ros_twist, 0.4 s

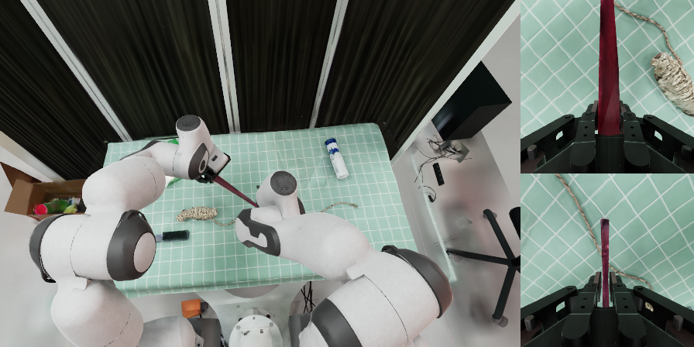R 411 -50 120, 14 16 -98, -78 62 -1, 11. L 544 124 101, -6 -8 -100, -79 61 0, 22. Camera 51 -33 1179, 42 -2 -91, -4 -100 0

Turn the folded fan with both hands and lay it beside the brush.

right_twist: {linear: {x: -0.003, y: 0.016, z: -0.001}, angular: {x: 0.01, y: 0.01, z: 0.39}}
right_gripper: {position: 0.000}
left_twist: {linear: {x: -0.081, y: 0.059, z: 0.000}, angular: {x: 0.00, y: 0.00, z: 0.40}}
left_gripper: {position: 0.000}
